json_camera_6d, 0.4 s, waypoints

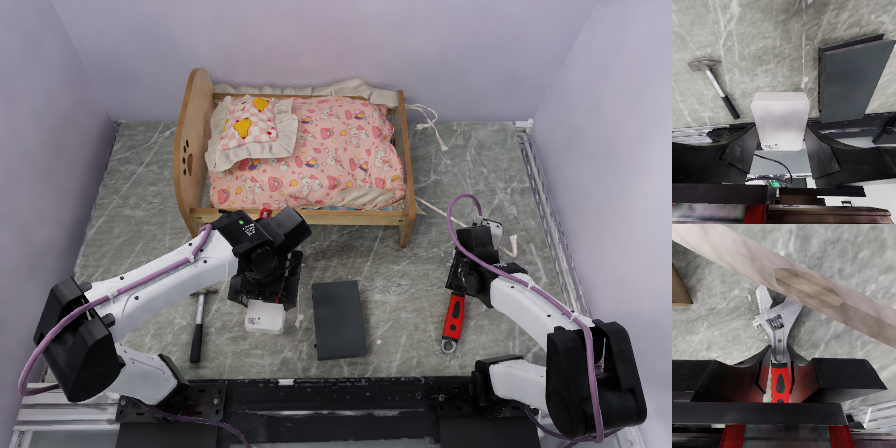R 277 128 1027, 14 -2 99, 96 26 -13, 24. L -130 146 880, -1 35 94, 100 10 -3, 70. Camera 969, 3 -52 -86
{"right": {"position": [0.277, 0.128, 1.027], "rotation": [0.252, -0.966, -0.057, 0.958, 0.257, -0.128], "gripper": 0.024}, "left": {"position": [-0.130, 0.146, 0.880], "rotation": [0.099, -0.933, 0.345, 0.995, 0.095, -0.027], "gripper": 0.070}}

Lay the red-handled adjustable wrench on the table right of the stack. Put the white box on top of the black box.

{"right": {"position": [0.274, 0.137, 1.035], "rotation": [0.245, -0.968, -0.050, 0.961, 0.249, -0.123], "gripper": 0.000}, "left": {"position": [-0.078, 0.151, 0.893], "rotation": [0.000, -0.940, 0.341, 0.999, 0.015, 0.041], "gripper": 0.052}}
